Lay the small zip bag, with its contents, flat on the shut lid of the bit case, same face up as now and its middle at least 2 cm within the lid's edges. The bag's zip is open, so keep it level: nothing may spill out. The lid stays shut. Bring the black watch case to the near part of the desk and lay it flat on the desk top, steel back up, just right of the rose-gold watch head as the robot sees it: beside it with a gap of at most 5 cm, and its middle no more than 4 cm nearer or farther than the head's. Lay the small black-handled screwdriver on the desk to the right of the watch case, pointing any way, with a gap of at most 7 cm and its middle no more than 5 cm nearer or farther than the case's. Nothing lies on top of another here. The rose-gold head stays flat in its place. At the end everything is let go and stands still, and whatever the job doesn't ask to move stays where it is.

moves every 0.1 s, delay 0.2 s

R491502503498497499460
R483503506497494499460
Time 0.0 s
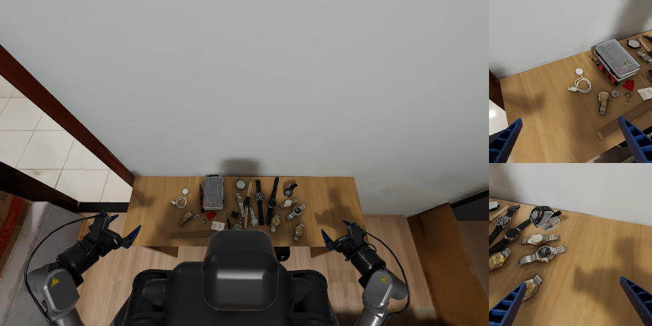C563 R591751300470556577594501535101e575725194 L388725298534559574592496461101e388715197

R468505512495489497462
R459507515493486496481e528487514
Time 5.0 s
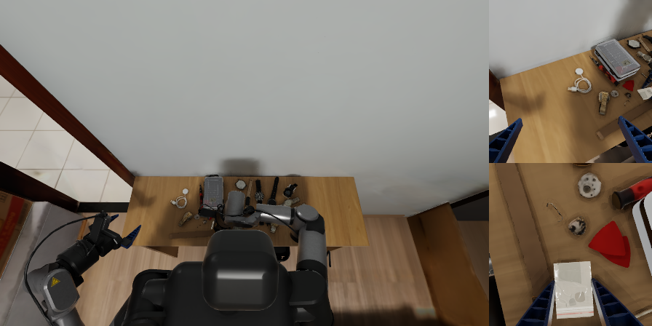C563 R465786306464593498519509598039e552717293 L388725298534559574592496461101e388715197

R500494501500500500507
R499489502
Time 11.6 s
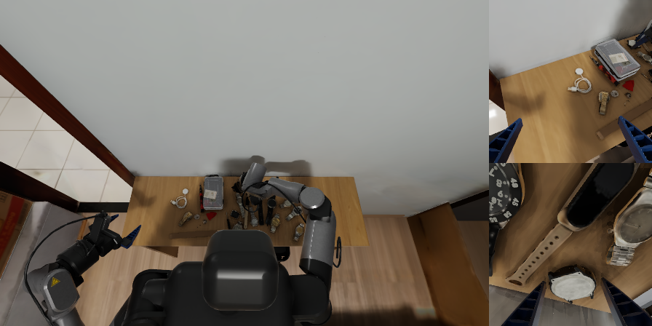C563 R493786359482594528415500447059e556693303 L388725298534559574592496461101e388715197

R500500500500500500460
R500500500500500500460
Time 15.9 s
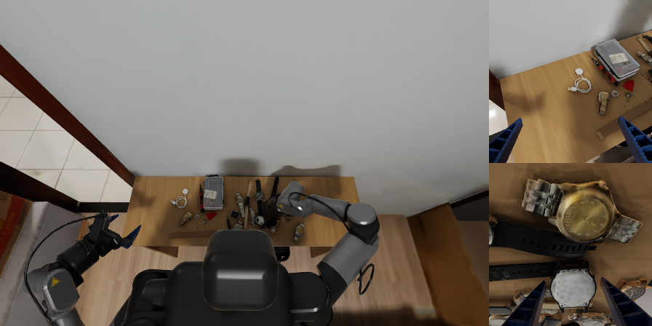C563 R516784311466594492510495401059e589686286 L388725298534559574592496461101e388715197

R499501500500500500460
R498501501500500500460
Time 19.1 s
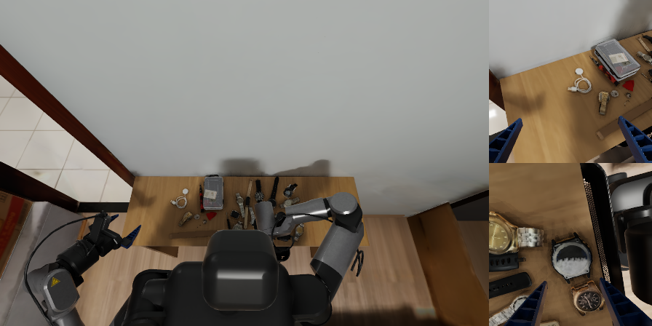C563 R516780294504600500474501403056e575685296 L388725298534559574592496461101e388715197

R457498516499534499500
R457499515499534499500e457499510
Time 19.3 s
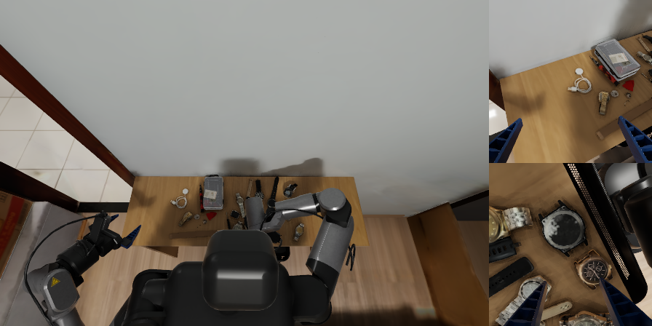C563 R508779297505600499450501413056e567686300 L388725298534559574592496461101e388715197

R456499516499534499500e456496508
R460500516499532499500
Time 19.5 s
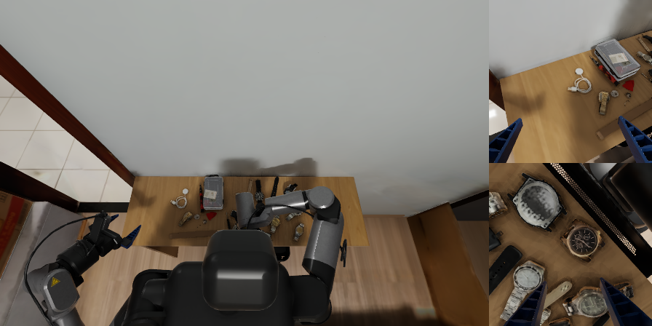C563 R499779300505600496429501429056e559688303 L388725298534559574592496461101e388715197

R461502514499531499500
R470502510499523500500
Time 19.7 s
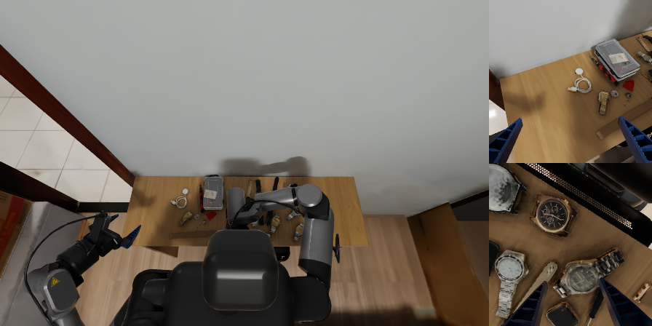C563 R491779304505600493414501449056e550688304 L388725298534559574592496461101e388715197

R478501507500516500500e479494500
R490500504500508500500e488491501
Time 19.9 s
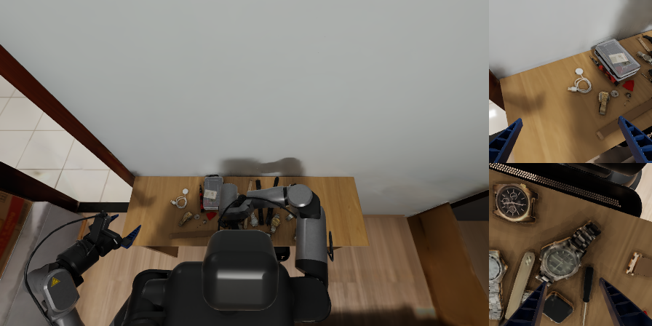C563 R483780307504600492405501469056e544689305 L388725298534559574592496461101e388715197

R497498504
R501499502
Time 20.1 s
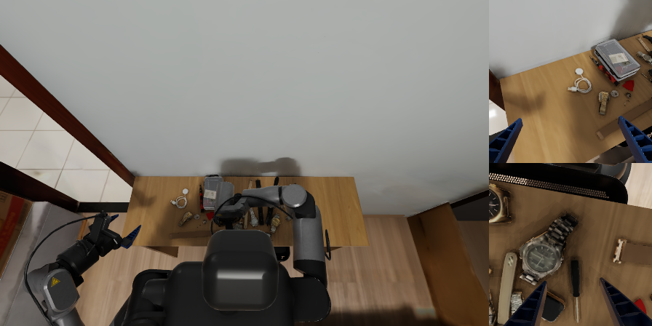C563 R480780307502600491402500478056e540688305 L388725298534559574592496461101e388715197

hold
hold
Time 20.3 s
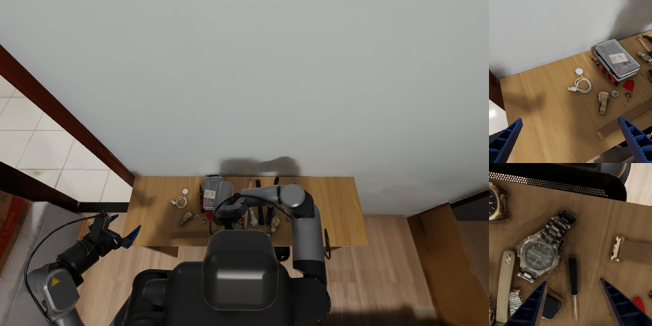C563 R479780308503600491402501479056e540688305 L388725298534559574592496461101e388715197

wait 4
R499501500500500500465
R499502501500500500465
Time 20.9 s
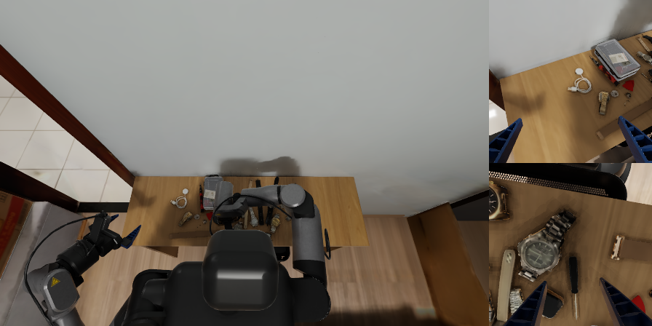C563 R479780308503600491402501479056e540687305 L388725298534559574592496461101e388715197

R499504501500500500478
R499506500500500500495
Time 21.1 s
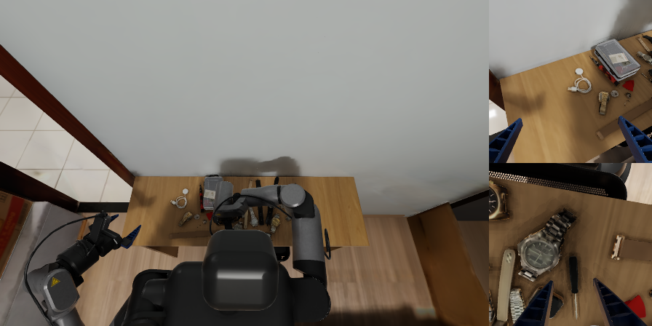C563 R480780308503600491402501479034e540687305 L388725298534559574592496461101e388715197

R499509500e494496500
R499510500e494496500
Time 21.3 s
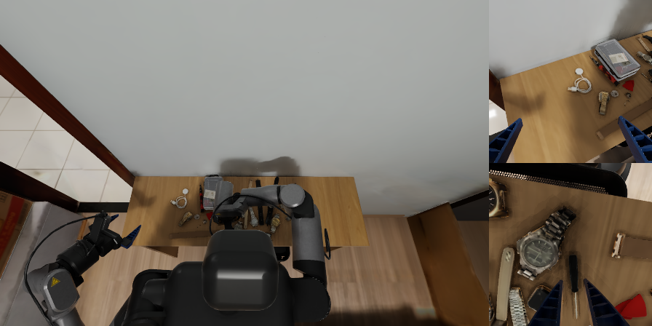C563 R479781309502600491402501479022e539687305 L388725298534559574592496461101e388715197

R501509502
R500509500
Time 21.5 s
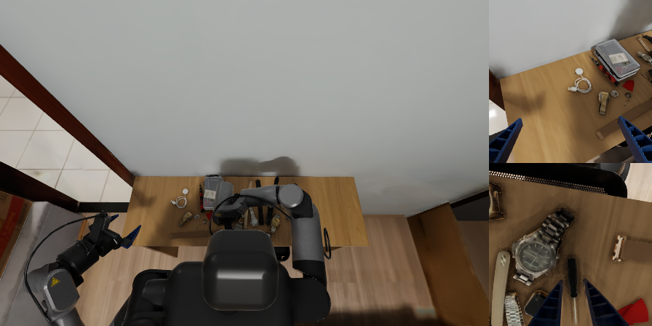C563 R479783309502600491402500479021e538687305 L388725298534559574592496461101e388715197

R500508499
R499507498
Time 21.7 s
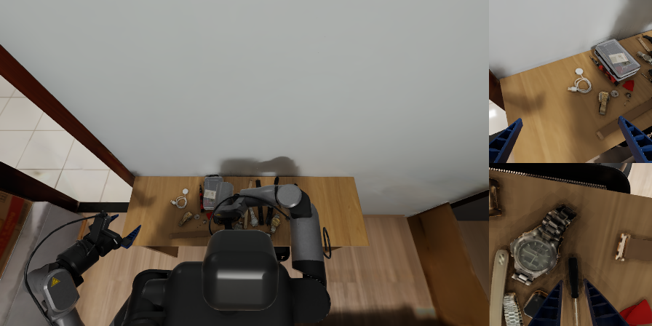C563 R479784309502600492402501479021e538687305 L388725298534559574592496461101e388715197

R499505499
R500503499
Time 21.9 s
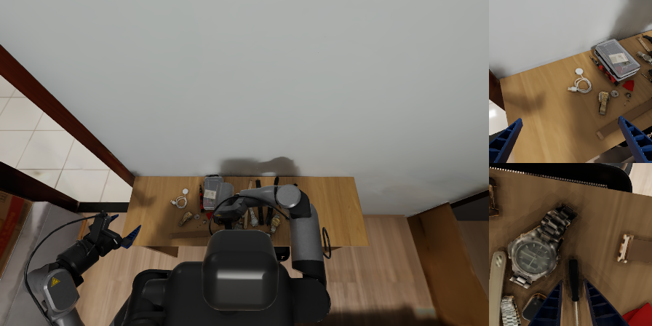C563 R479786309503600492402501479021e537688305 L388725298534559574592496461101e388715197

hold
hold
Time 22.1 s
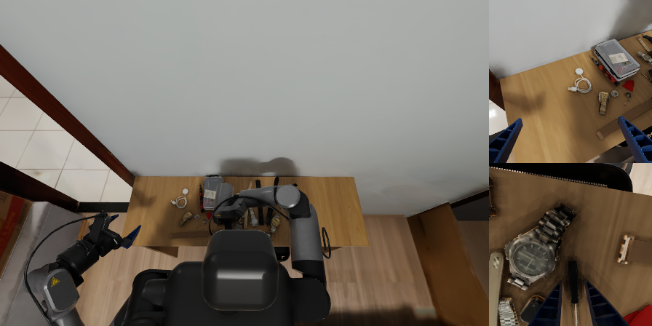C563 R479786309503600491402501479021e537688304 L388725298534559574592496461101e388715197

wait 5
R499500499500499500479
R499499500500499500479
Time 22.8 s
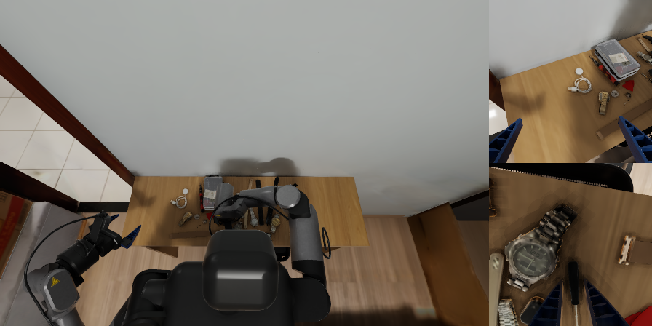C563 R479787309503600491402501479021e537689304 L388725298534559574592496461101e388715197

R500499500500500500490
R500499500500500500490
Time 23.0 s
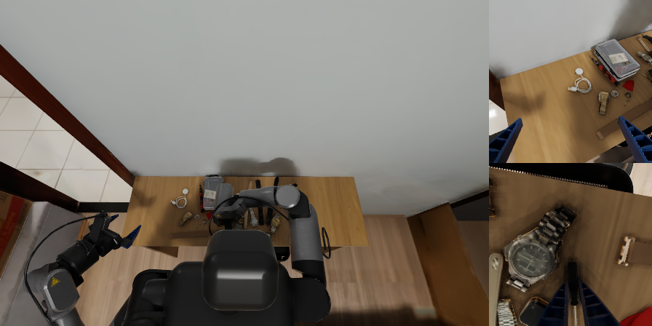C563 R479787309503600491402501478011e537689304 L388725298534559574592496461101e388715197

R500499500500500500490
hold
R500493500
R500486500
R506478500500506500490
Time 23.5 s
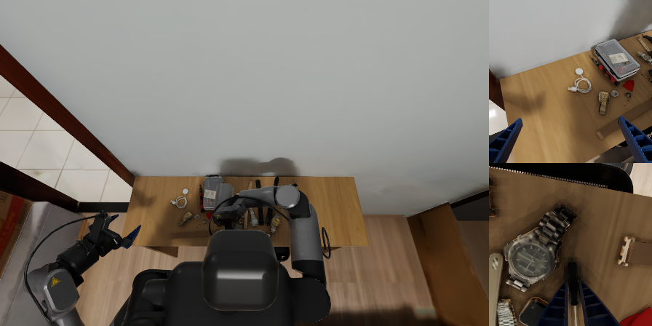C563 R479786309503600491402501478011e537688304 L388725298534559574592496461101e388715197

R514474498500511500490
R531481495501518500490
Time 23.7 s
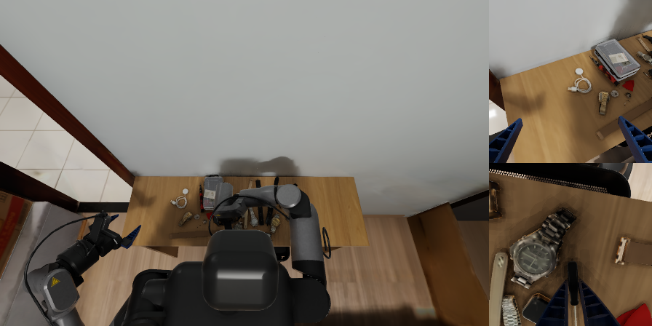C563 R480783308503600491402501480011e538686305 L388725298534559574592496461101e388715197

R545489492501523501490
R555496489500526500490
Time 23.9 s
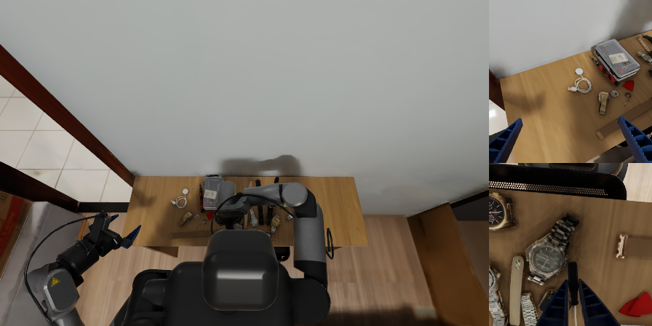C563 R483778307502600490400501491011e544683305 L388725298534559574592496461101e388715197

R559500486499528500490
R560501485499528500490
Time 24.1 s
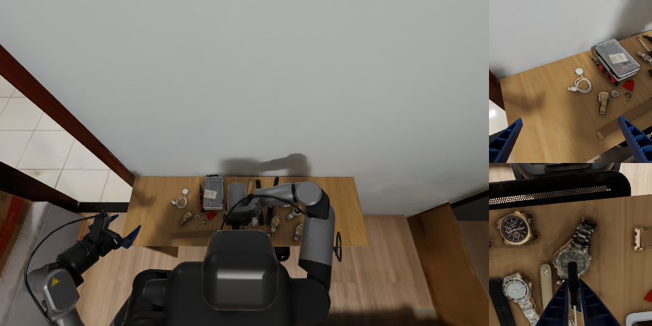C563 R493776305500600491400500509011e554680304 L388725298534559574592496461101e388715197

R560501485499529500490
R557500485500528500490e559500469
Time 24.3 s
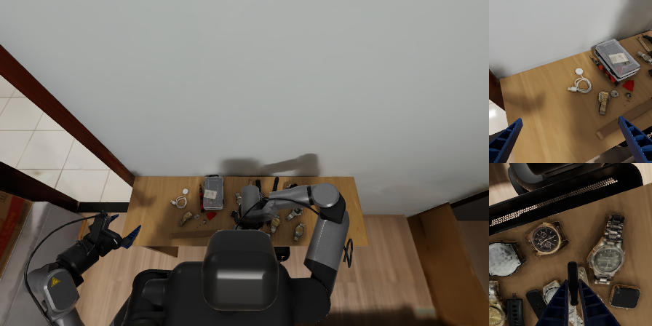C563 R505776302498600491405500530011e566678301 L388725298534559574592496461101e388715197

R554501486500527500490e555501465
R547502486499524500490
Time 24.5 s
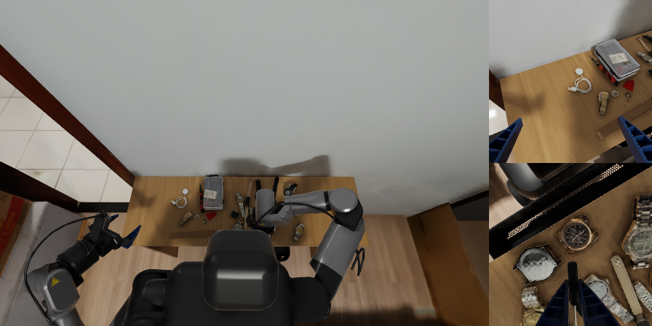C563 R517776299496600492413500550011e578677295 L388725298534559574592496461101e388715197

R543503488499521500490
R534510491499518500490
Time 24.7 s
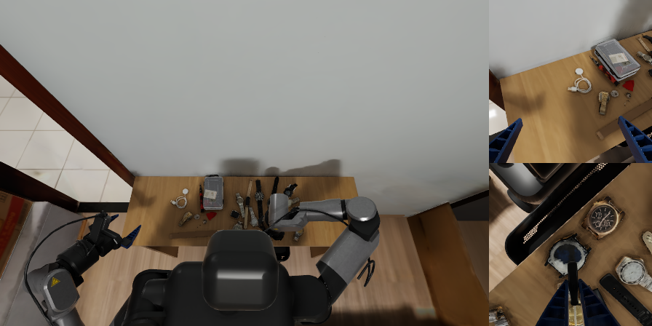C563 R527776296494600493424500565011e588677288 L388725298534559574592496461101e388715197

R527517492499516500490
R516519494499510500490
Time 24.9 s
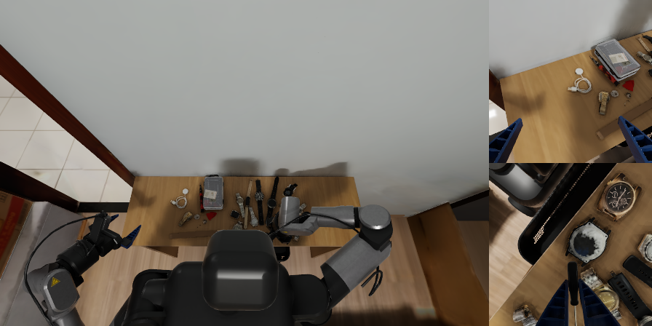C563 R535777294493600494434500575011e594676281 L388725298534559574592496461101e388715197

R508520496499504499490
R502515498e501514500
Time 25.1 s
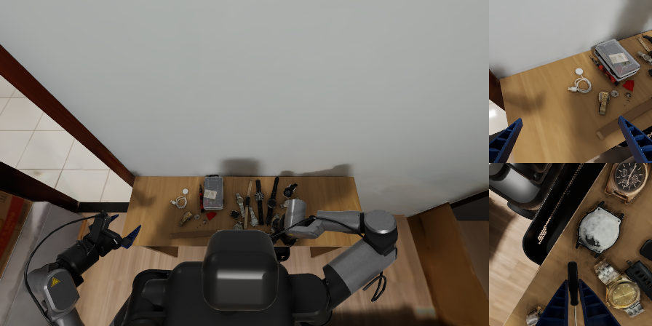C563 R540781293492600495442500582011e597676278 L388725298534559574592496461101e388715197

R500511497e501512499
R500506499
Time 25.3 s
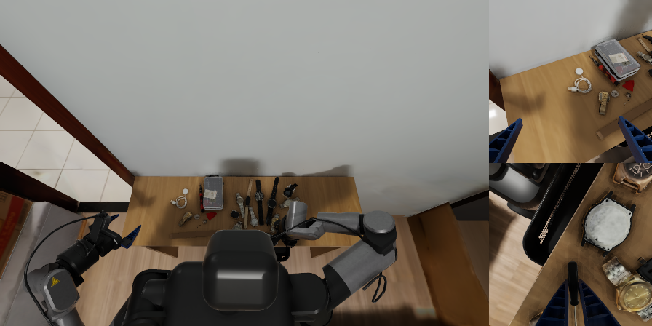C563 R541784293493600494444501583011e598678278 L388725298534559574592496461101e388715197

hold
hold
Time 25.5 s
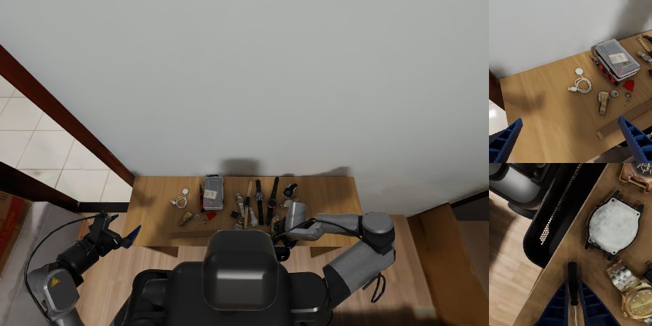C563 R541786292493600494444501583011e598680278 L388725298534559574592496461101e388715197

hold
hold
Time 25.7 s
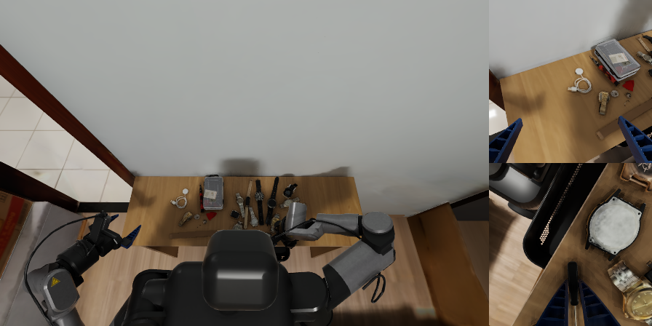C563 R541786292493600494444501583011e598681278 L388725298534559574592496461101e388715197

R499500500500500500514
R500499500500500500514
R500494500500500500511
R500488500
